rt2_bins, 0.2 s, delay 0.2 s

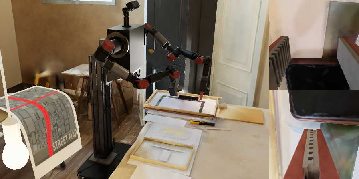R 382 176 46, 9 53 -84, 4 -85 -53, 0. L 567 192 44, -8 -1 -100, 7 -100 0, 39. Base. Head 0 58. Camera 798 -1902 853, -32 88 -34, 94 34 0

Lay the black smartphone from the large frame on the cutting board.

0 129 127 127 128 128 128 255 127 128 126 128 128 128 109 128 128 128 128 128
